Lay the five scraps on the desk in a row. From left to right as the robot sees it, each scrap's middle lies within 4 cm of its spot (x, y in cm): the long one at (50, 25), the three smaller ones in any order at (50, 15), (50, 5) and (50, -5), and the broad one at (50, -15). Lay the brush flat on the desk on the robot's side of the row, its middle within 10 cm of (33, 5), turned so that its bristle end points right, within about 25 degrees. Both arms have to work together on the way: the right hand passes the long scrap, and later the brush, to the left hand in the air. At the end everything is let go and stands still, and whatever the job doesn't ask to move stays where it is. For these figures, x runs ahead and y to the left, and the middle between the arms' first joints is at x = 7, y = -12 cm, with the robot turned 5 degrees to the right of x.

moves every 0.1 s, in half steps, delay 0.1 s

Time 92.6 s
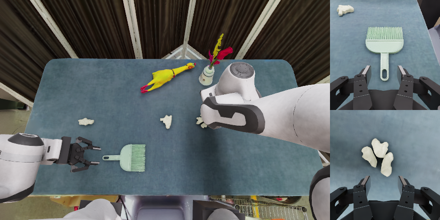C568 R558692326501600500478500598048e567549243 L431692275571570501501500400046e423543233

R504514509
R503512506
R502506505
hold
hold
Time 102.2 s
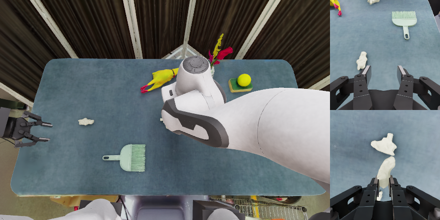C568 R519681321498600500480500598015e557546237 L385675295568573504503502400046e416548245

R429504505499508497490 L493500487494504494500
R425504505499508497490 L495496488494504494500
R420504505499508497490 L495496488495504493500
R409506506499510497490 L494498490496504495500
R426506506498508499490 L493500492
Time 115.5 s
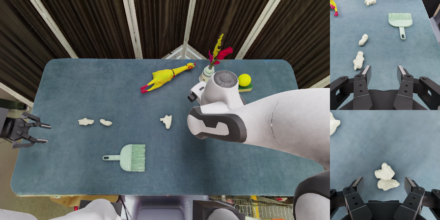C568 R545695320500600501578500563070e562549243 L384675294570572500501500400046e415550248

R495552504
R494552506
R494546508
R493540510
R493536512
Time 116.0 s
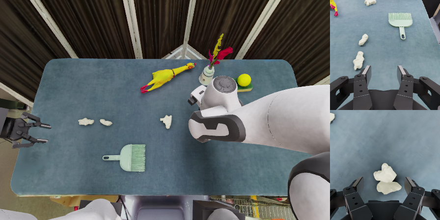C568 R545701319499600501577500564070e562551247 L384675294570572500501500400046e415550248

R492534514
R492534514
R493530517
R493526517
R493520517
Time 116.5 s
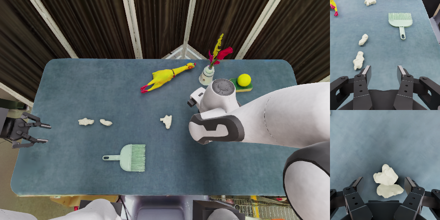C568 R545704318499600501577500564070e563553249 L384675294570572500501500400046e415550248

R494518515
R494516515
R492516514
R493514512
R495512509
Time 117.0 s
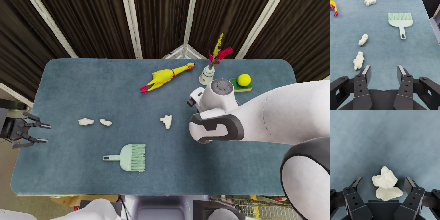C568 R545705319500600501577500564070e563554251 L384675294570572500501500400046e415550248

R498508504
R501502503
hold
R501496498
R501496498
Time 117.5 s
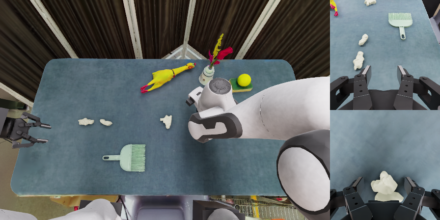C568 R544707321500600500578500563070e563555253 L384675294570572500501500400046e415550248

R502496496
R502496496
R502496496
R502496496
R502496496
R502496496
R502496496
R502496496
R502496496
R502496496
R500496496
R500498496
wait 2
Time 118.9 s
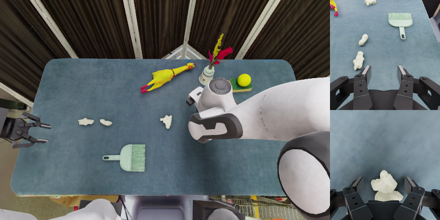C568 R544707320500600501578500563070e563555253 L384675294570572500501500400046e415550248

hold
hold
hold
R499500502499500502460
R499500502499500502460
R499500502499500502460
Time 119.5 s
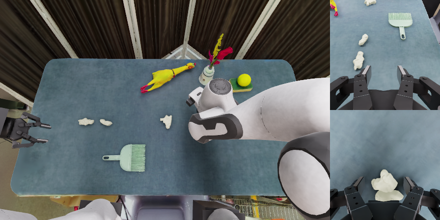C568 R544706320500600500577500563063e563555253 L384675294570572500501500400046e415550248

R499500502499500502460
R499500502499500502460
R499500502499500502460
R499502502499500502461
R500502500499500502461
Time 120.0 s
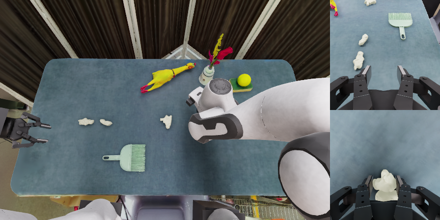C568 R544706320500600501578500563038e563554252 L384675294570572500501500400046e415550248

R500502500500500500461
hold
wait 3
R500462500
R497422501
R482384500500506500490
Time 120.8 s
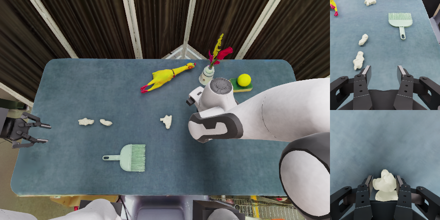C568 R544705320499600500578501563038e563554251 L384675294570572500501500400046e415550248

R467358498499510497490
R445380493500514496490
R427412488500518496490
R419446486500524496490
R412474487499526497490
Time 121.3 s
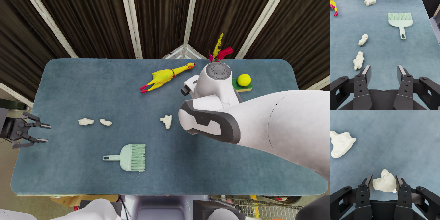C568 R536687322499600501581501559038e559547238 L384675294570572500501500400046e415550248

R407490491496528498490
R405494495496530498490
R432498500496522498490
R430502504498522499490
R426504506498524499490
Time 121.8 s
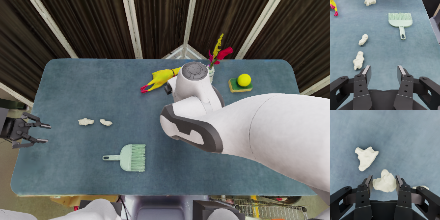C568 R518683319499600501589501546038e554546236 L384675294570572500501500400046e415550248

R413506506497526496490
R433506507497520496490
R426506506497520496490
R424506507497522496490
R414506508497526496490
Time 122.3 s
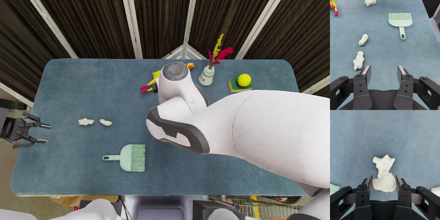C568 R504683318498600501594501534038e552548239 L384675294570572500501500400046e415550248

R432508509499520497490
R427508509499520497490
R425508510498522495490
R412508508498526495490
R432508509498520495490
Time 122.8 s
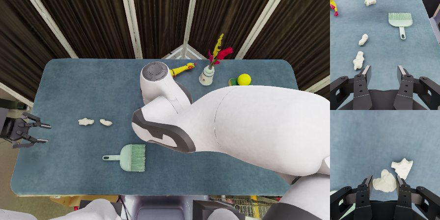C568 R490683318498600501598502522038e548550243 L384675294570572500501500400046e415550248

R429508510500520496490
R425508512500522496490
R416508514500526496490
R436510514500520496490
R432516513498520495490
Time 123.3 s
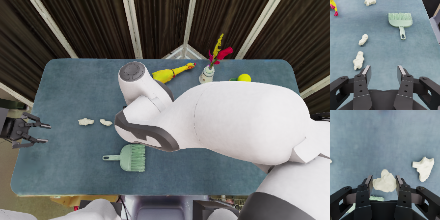C568 R475682317498600500599502510038e544553247 L384675294570572500501500400046e415550248

R429520514499522493490
R416522517501526494490
R417544515501524494490
R426566515501522494490
R440580515501520494490
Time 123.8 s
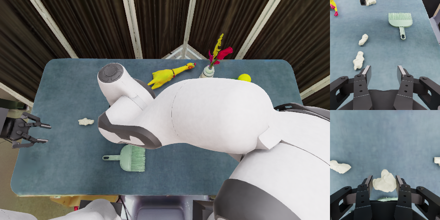C568 R461685316498600500600502498038e538558252 L384675294570572500501500400046e415550248

R460568520501516494490
R474566523502510496490
R485558524504508497490
R490554524505506498490
R490548522507504499490
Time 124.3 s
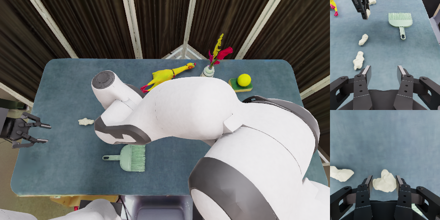C568 R456695316500600497600500492038e533565258 L384675294570572500501500400046e415550248

R487544520507504499490
R488536518507504499490
R488532518507504499490
R488530518507502499490
R489530517508502498490
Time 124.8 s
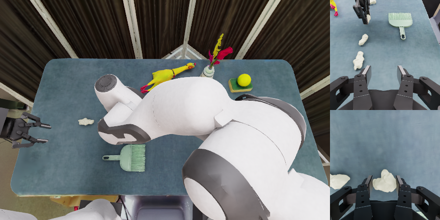C568 R455701316500600497600500491038e531568261 L384675294570572500501500400046e415550248

R489530517507502499490
R489526517507504499490
R491520518507504499490
R491516518507502499490
R491512518507502499490
